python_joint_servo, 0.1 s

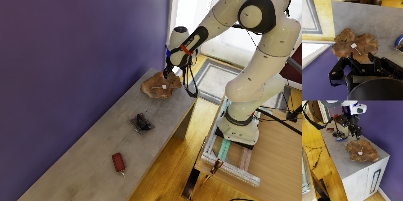R joints -49 5 31 -147 0 160 -15, 465 -138 179, 14 -1 -99, 3 100 0, 62. Camera 135 698 1032, 30 -54 -79, -88 -48 0
arm.servo_j([-0.848, 0.083, 0.540, -2.569, -0.005, 2.788, -0.262])
arm.gripper.move(0.062)

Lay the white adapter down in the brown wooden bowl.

finish()
